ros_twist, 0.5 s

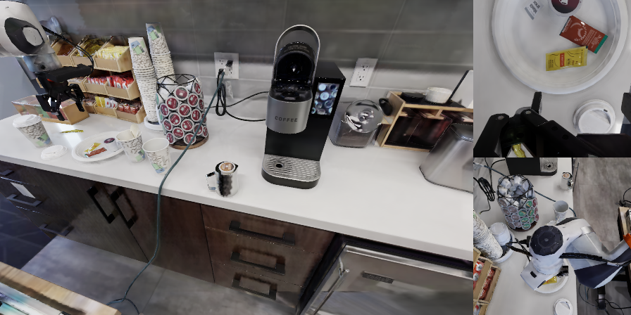R 548 239 156, -1 0 -100, -100 -7 1, 84. Camera 68 -581 473, 76 24 -60, 29 -96 -1

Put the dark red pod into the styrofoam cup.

twist: {linear: {x: 0.015, y: -0.103, z: -0.020}, angular: {x: 0.00, y: -0.01, z: -0.07}}
gripper: {position: 0.084}
